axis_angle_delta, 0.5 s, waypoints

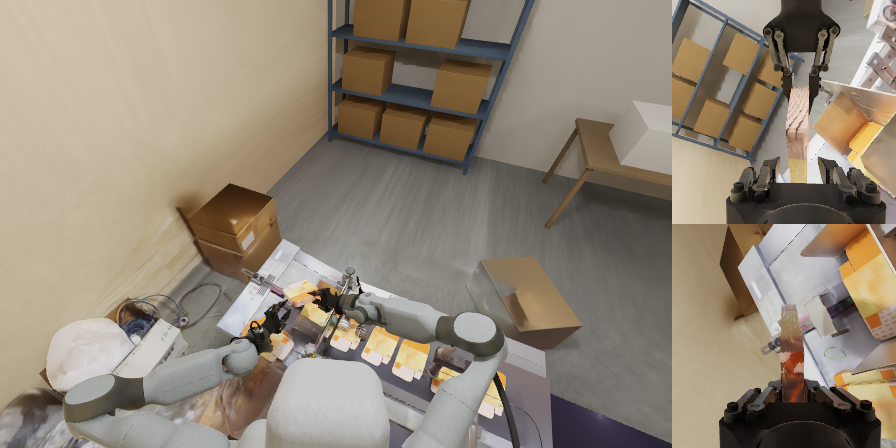R 573 92 304, 42 74 -52, -55 -24 -80, 24. L 516 169 315, 87 -32 -38, -47 -30 -83, 45. Camera -58 -47 1362, 70 4 -71, 8 -100 1

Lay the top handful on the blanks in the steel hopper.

right position: 0.1 0.0 0.2; rotation: -0.42 -0.80 0.42 4.8; gripper: 0.0
left position: 0.1 0.3 -0.2; rotation: 0.55 0.84 -0.03 1.4; gripper: 4.5
